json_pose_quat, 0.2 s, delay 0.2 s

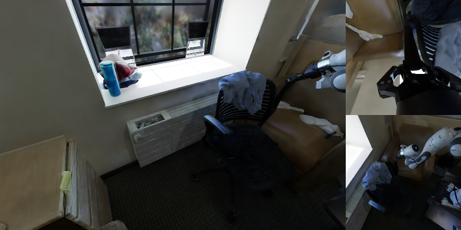R 765 -6 92, 65 6 -76, -8 100 1, 54. Camera 117 871 488, 74 -15 -65, -18 -98 1
{"arm": {"position": [0.765, -0.006, 0.092], "rotation": [0.349, -0.036, 0.936, 0.018], "gripper": 0.054}}

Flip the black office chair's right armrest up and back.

{"arm": {"position": [0.773, -0.005, 0.103], "rotation": [0.353, -0.041, 0.935, 0.016], "gripper": 0.015}}
